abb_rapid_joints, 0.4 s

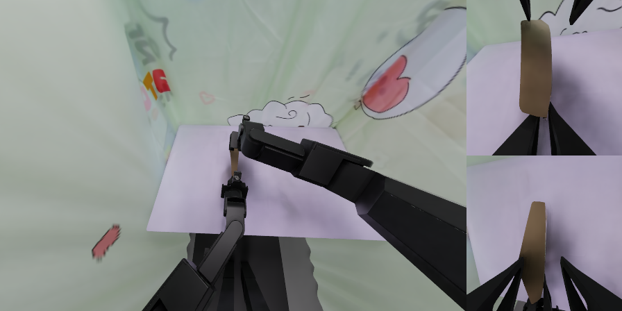R joints -42 12 71 -94 -56 -74 67, 530 0 151, 24 17 -96, -4 -98 -19, 59. L joints -16 4 -36 91 -13 34 -22, 423 24 67, 87 1 -50, -5 -99 -11, 12. Torso joints 27. Base. Camera 218 27 629, 50 0 -87, 0 -100 0
T_ROB_R: MoveAbsJ [-42.0,11.6,71.1,-94.5,-55.5,-73.5,66.9], vmax, fine, tool0;
T_ROB_R: g_MoveTo 58.8;
T_ROB_L: MoveAbsJ [-15.8,3.7,-36.1,90.6,-13.4,34.4,-22.5], vmax, fine, tool0;
T_ROB_L: g_MoveTo 12.2;
Set_torso [26.5];
Set_base [0.0,0.0,0.0];

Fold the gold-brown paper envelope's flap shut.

T_ROB_R: MoveAbsJ [-39.9,9.5,70.2,-90.0,-52.9,-70.2,64.8], vmax, fine, tool0;
T_ROB_R: g_MoveTo 60.4;
T_ROB_L: MoveAbsJ [-14.6,2.4,-38.3,90.4,-12.0,37.5,-22.7], vmax, fine, tool0;
T_ROB_L: g_MoveTo 6.9;
